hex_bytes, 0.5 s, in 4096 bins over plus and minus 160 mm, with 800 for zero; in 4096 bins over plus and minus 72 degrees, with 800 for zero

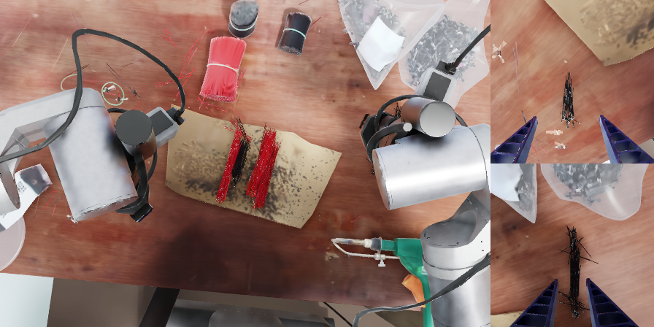R 253 825 121, 14 94 31, 91 0 -41, 33. L -162 825 48, -4 100 -3, 68 0 -74, 71. Camera 867, 3 99 10, 100 -3 0

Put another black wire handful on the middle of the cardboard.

7A180A8777FB801802AFD8008008008008008004EE
